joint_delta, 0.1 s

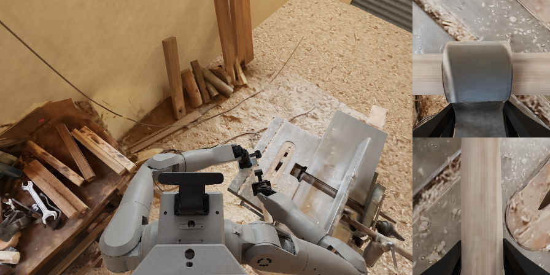R joints 27 -63 15 120 -68 -37 -38, 377 -378 32, 51 -11 -86, 11 -98 19, 39. L joints 59 -1 -95 -63 46 44 17, 517 -324 30, 7 -45 -89, -99 -12 -2, 46. Camera -95 -22 1397, 50 -3 -86, -2 -100 3

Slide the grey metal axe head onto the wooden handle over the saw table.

R490502505493506503499461 L495496495508499494506454
